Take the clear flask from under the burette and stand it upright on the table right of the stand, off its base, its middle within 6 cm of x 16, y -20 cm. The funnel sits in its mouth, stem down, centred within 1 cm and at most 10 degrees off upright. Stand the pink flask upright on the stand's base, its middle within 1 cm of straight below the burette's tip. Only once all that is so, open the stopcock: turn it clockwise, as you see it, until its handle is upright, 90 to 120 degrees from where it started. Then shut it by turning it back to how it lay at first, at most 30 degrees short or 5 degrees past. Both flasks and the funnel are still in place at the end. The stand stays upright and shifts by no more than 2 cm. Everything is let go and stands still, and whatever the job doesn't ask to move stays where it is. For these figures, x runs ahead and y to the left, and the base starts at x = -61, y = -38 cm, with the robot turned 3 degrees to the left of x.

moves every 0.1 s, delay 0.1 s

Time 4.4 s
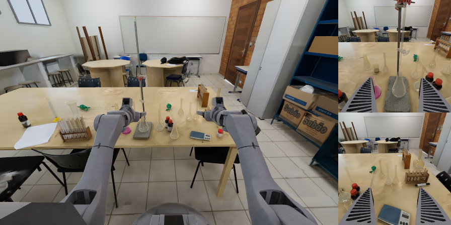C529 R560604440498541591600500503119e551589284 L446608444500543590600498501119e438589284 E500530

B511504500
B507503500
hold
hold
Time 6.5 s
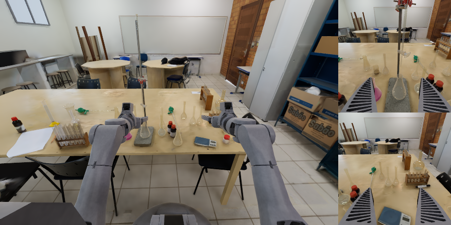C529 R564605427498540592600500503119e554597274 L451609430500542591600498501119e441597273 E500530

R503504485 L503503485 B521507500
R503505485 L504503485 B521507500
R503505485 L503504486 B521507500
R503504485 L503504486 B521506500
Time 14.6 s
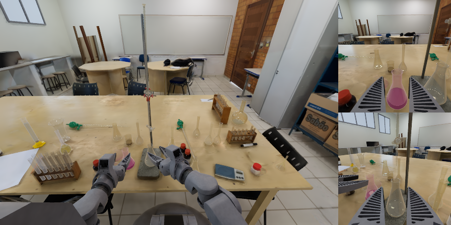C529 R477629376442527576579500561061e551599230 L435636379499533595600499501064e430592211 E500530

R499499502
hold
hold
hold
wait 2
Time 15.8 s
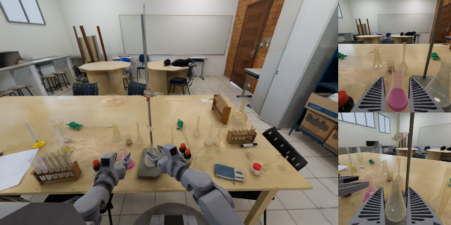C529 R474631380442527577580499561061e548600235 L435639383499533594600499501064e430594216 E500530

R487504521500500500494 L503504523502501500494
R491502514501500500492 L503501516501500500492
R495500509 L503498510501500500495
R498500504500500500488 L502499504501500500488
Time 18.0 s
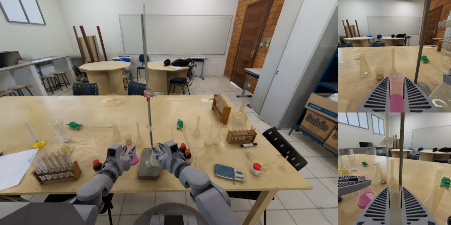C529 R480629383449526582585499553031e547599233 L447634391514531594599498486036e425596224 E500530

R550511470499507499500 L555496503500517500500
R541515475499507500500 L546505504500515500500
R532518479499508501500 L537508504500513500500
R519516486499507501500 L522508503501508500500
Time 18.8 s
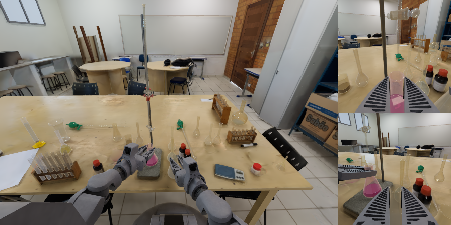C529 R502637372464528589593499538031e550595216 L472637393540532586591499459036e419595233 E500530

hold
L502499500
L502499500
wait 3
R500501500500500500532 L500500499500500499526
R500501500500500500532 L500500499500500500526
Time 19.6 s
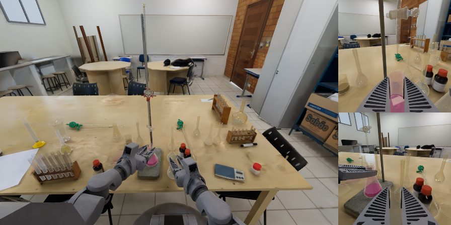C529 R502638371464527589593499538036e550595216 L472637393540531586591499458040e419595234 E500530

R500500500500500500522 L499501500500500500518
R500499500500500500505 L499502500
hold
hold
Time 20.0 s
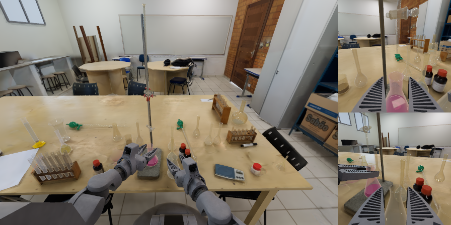C529 R502638371464527589593499538061e550595215 L472637393540531586591498458061e419595233 E500530

hold
R503499494 L497498495
R505497489 L495496490
R513497474 L490491479498500501500
R521497462500499500500 L488488470
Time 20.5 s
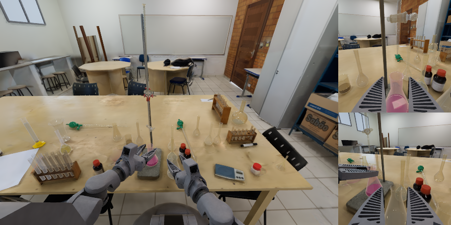C529 R503636368464527589593499538061e552593212 L471635390540531586591499458061e418594231 E500530

R533498458500500501500 L485486464496500501500
R543498460500501501500 L482485462494501502500
R554497472500505500500 L478482465494503502500
R562496484500508500500 L476480469494504502500
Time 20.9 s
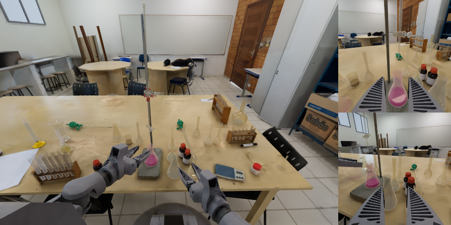C529 R519635354466527590593499536061e559587199 L463627378540535584591499458061e414589220 E500530

R568494495500511500505 L476482474495505502500
R570493500500512500505 L478483477495505502500
R571492502501512500500 L483489483496504502500
R572491503501512500500 L490493488498503501500
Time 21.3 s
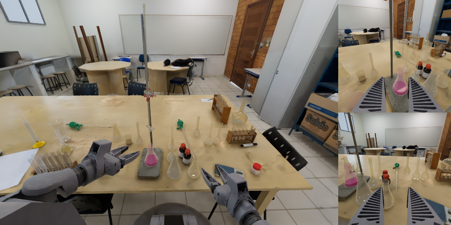C529 R546633353480527594598499521065e561583194 L453619369544541580588499452061e407583213 E500530

R572491503500512501500 L496498493
R572492503500512501500 L499501496
R571497503500513500500 L501501498
R570499504500513500500
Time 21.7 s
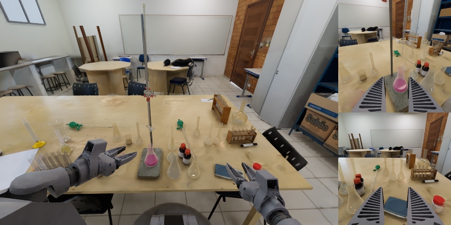C529 R576629354497526597600499504065e562583194 L452618367545543578587499451061e405581212 E500530

R570505508500514501500
R569512511500514501500
R568520514500515500505
R567525517501516500505
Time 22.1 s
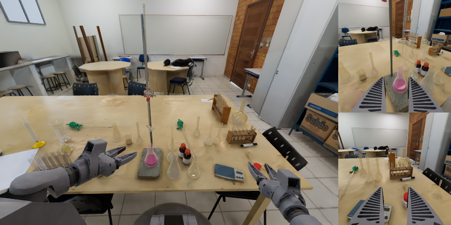C529 R603633357516526595599499484065e561588201 L452618367545543578587498451061e405581212 E500530

R567526519501516500505
R567524519502516500500
R566523520502516500500
R566523520502515500500
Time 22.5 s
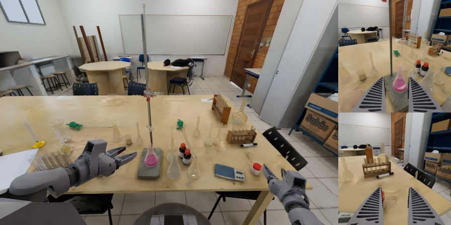C529 R630646363536527589593499463070e560596218 L452618367545543578587498451061e405581212 E500530

R557520520502513500500
R548518520502511500500
R530511517502506500500
R518505513501503499500
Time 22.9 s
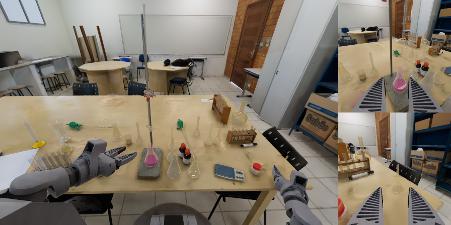C529 R650656369551526582585499448070e562600236 L452618367545543578587498451061e405581212 E500530

R509500507
R505496504
R504495502
R504496501
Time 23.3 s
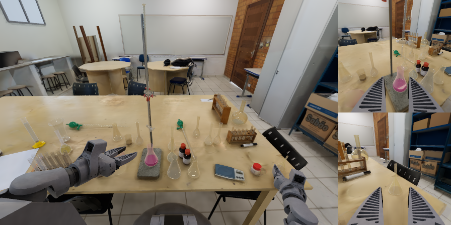C529 R652658372552526581584499447070e563601241 L452618367545543578587498451061e405581212 E500530

R504496501
R503496501
R502497501
R501498501
R501498501
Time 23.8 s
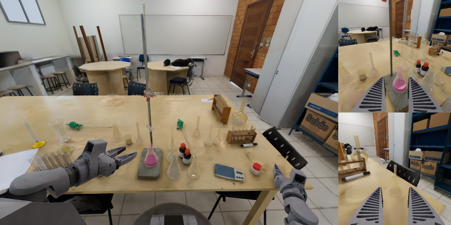C529 R653657372552526581584499446070e563601242 L452618367545543578587498451061e405581212 E500530

hold
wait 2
R503501504
R505502508
R509504516
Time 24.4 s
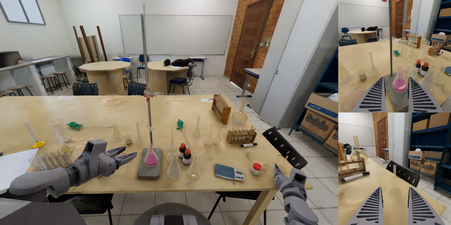C529 R654657373553526581584499446070e564601244 L452618367545543578587498451061e405581212 E500530

R511506522
R511506522
R510505520
R506506513501499500495
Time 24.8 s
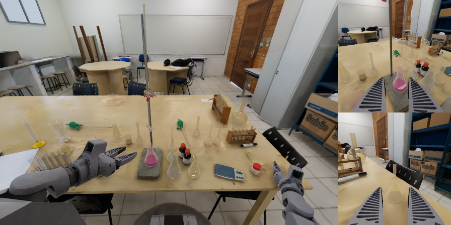C529 R658660380553526581584499446070e567600253 L452618367545543578587498451061e405581212 E500530

R503505508501499500495
R500504504500500500494
R499502502
R499502501500500500495
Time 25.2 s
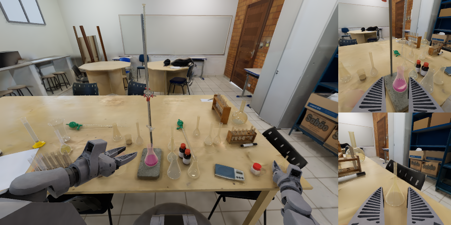C529 R659662382552525581584499446063e568599258 L452618367545543578587498451061e405581212 E500530

R498502500500500501494
R498500501500500501494
R498502500500500501494
R499505498500500501494
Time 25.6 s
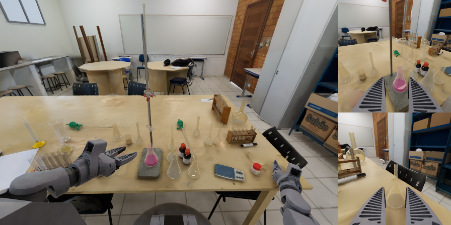C529 R659662383552525581584499446054e568599259 L452618367545543578587498451061e405581212 E500530

R499503499500500500494
R499498501500499500494
R499498502500499500494
R499502499500500500494
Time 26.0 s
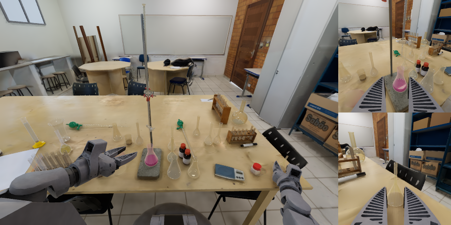C529 R659662383552525581584499446044e568599259 L452618367545543578587498451061e405581212 E500530

R500503499500500500494
R500499501500500500494
R500499501500500500495
R500500500500500500495
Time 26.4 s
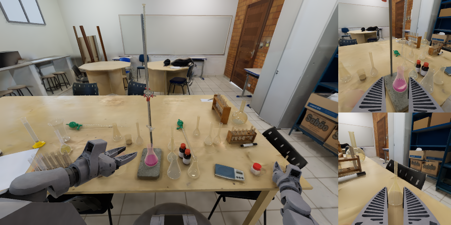C529 R659662383552525581584499446041e568599259 L452618367545543578587498451061e405581212 E500530

R500501499500500500507
hold
hold
hold
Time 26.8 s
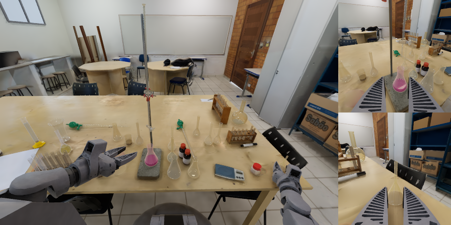C529 R659663382552525581584499446041e568599259 L452618367545543578587498451061e405581212 E500530

R499495500
R499491500
R489484497497496494500
R480478495494493489500
R464472493491489480500
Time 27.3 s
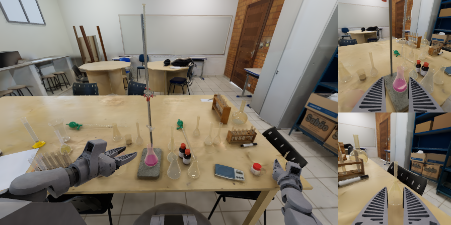C529 R656656383550523583586494449041e568600253 L452618367545543578587498451061e405581212 E500530

R453469491489486474500
R446469488489484470500
R445468487489483468500
R444468488490484467500
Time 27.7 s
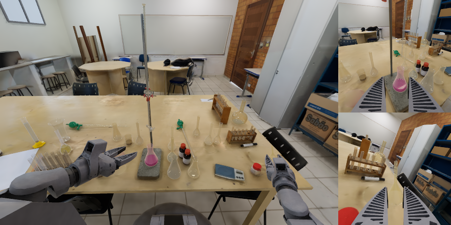C529 R636643381540517590584455471041e569599234 L452618367545543578587498451061e405581212 E500530

R444467489492485466500
R443468489494485466500
R444468490495485465500
R442471492496485465500
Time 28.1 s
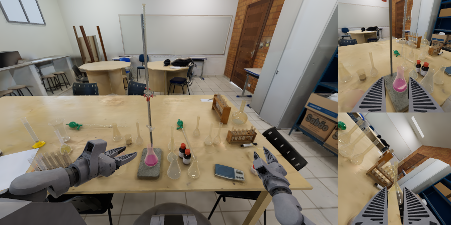C529 R611631377525510596556417494041e575595218 L452618367545543578587498451061e405581212 E500530

R441472493498485464500
R440473494501485464500
R440473495502485464500
R439473495504486465500
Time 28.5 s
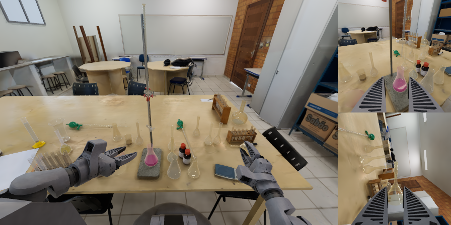C529 R586621375506503600508400502041e584589211 L452618367545543578587498451061e405581212 E500530

R439473495506486465500
R439475496509488465500
R440474498511489466500
R441481500513491466500
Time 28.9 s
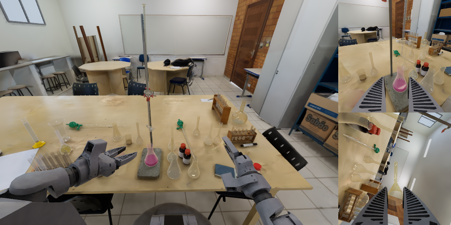C529 R560612372486495599458410489041e590587212 L452618367545543578587498451061e405581212 E500530

R440487501515492466500
R439495502516495466500
R439499504518498467500
R438501504520499469500
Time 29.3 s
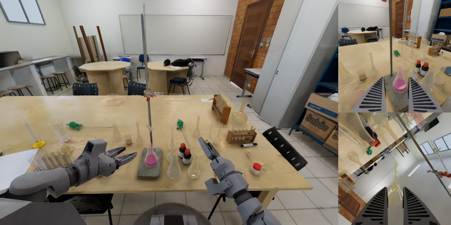C529 R535611371469487594423446467041e588591219 L452618367545543578587498451061e405581212 E500530

R438501504520499470500
R446502504518500475500
R454502504515501481500
R469500504510501489500
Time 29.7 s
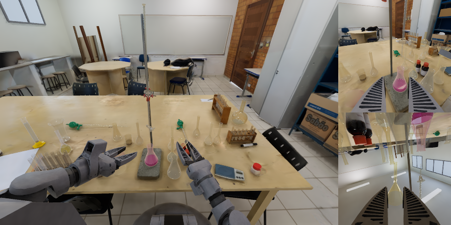C529 R511614371460478589410492457041e575598228 L452618367545543578587498451061e405581212 E500530

R481498503505500496500e494504515
R492496502e503501510
R498495502
R500495500
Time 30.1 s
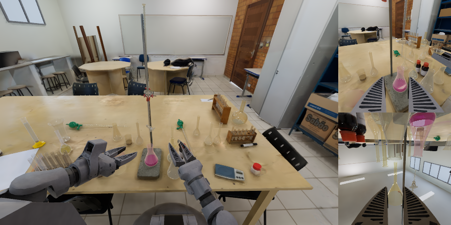C529 R505615372458476588410500457041e571599233 L452618367545543578587498451061e405581212 E500530

R499496499
R499496499
R499496499
R499497499
R499498500
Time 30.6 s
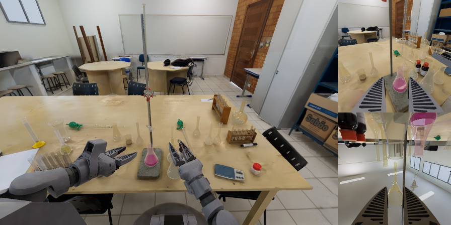C529 R505614372458475587410501457041e571599233 L452618367545543578587498451061e405581212 E500530

hold
hold
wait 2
R500502499
R501504498
